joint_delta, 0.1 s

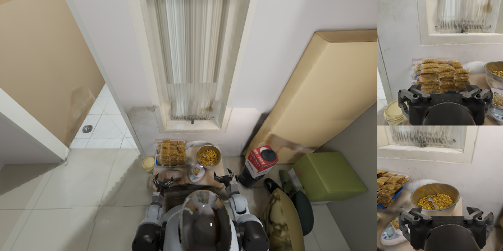R joints -97 75 32 131 11 -33 -3, 431 -199 192, 89 16 -43, 18 -98 1, 102. L joints 105 -79 -33 -128 -9 14 4, 417 209 184, 95 -13 -29, -14 -99 -2, 102. Camera -66 34 1312, 64 -1 -77, -3 -100 -2

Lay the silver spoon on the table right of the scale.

R621303399499748408700500
